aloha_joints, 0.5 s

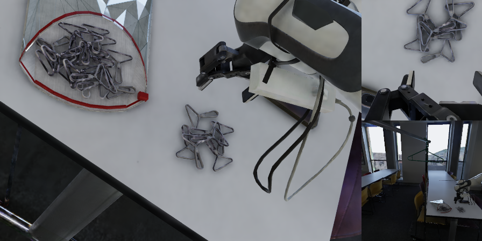R joints -27 50 2 -78 -1 128 -12, 663 -314 68, 0 1 -100, 22 97 1, 84. Camera 302 210 696, 38 -52 -76, -22 -85 47
[-0.471, 0.874, 0.037, -1.365, -0.010, 2.236, -0.217, 0.96]

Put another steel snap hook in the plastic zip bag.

[-0.468, 0.944, 0.035, -1.356, -0.013, 2.301, -0.214, 0.95]
